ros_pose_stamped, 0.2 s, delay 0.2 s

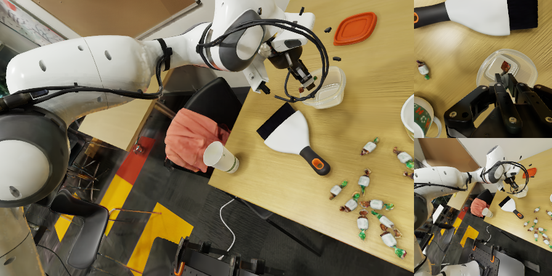R 676 -259 123, 2 1 -100, 84 54 2, 16. Camera 231 -517 629, 38 71 -60, 25 -70 -67
pose: {position: {x: 0.6765, y: -0.2591, z: 0.1229}, orientation: {x: 0.481, y: 0.877, z: 0.009, w: 0.007}}
gripper: {position: 0.0157}

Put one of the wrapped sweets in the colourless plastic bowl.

pose: {position: {x: 0.6993, y: -0.2730, z: 0.1130}, orientation: {x: 0.494, y: 0.870, z: 0.000, w: 0.001}}
gripper: {position: 0.0000}
